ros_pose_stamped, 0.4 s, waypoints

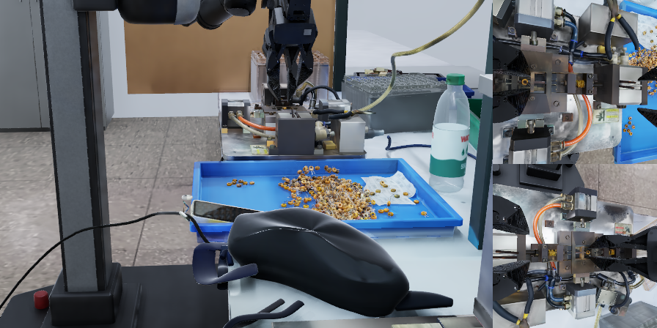R 267 -134 183, 0 50 -87, 100 0 0, 36. L 280 19 119, 0 -44 -90, -100 -1 0, 15. Camera 83 -1485 417, 7 95 -29, 100 -7 0
right_pose: {position: {x: 0.2669, y: -0.1341, z: 0.1831}, orientation: {x: -0.684, y: -0.683, z: -0.182, w: 0.181}}
right_gripper: {position: 0.0355}
left_pose: {position: {x: 0.2796, y: 0.0190, z: 0.1192}, orientation: {x: 0.694, y: -0.684, z: 0.160, w: 0.160}}
left_gripper: {position: 0.0151}

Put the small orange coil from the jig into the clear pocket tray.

right_pose: {position: {x: 0.2670, y: -0.1341, z: 0.1831}, orientation: {x: -0.685, y: -0.682, z: -0.182, w: 0.181}}
right_gripper: {position: 0.0367}
left_pose: {position: {x: 0.2804, y: 0.0209, z: 0.1038}, orientation: {x: 0.694, y: -0.684, z: 0.161, w: 0.159}}
left_gripper: {position: 0.0160}
